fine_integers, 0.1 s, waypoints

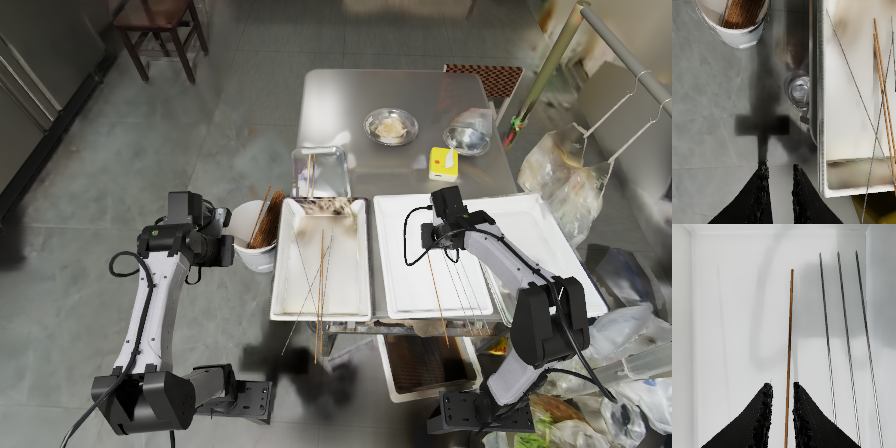R 407 -201 113, 42 3 -90, 7 -100 0, 16. L 281 315 215, 40 -14 -90, -2 -99 15, 18. Camera -105 41 951, 55 3 -84, 5 -100 0
40677,-20119,11324,-30467,-1009,-6809,1556,28069,31466,21456,29286,168,6173,1801

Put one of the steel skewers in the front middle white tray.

46605,-19100,11617,-30249,-1335,-6305,1634,28077,31502,21454,29289,230,6253,1750
